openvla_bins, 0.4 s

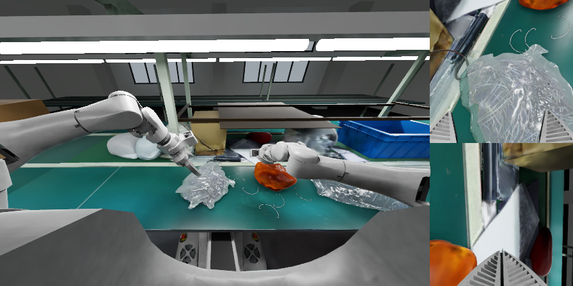R 272 77 756, 3 14 99, 2 -99 14, 0. L -104 115 634, 35 54 77, 41 65 -64, 119. Base. Camera 580, -1 -87 -49

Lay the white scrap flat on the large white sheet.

134 129 175 115 140 136 0 128 128 128 128 128 128 253 128 128 128
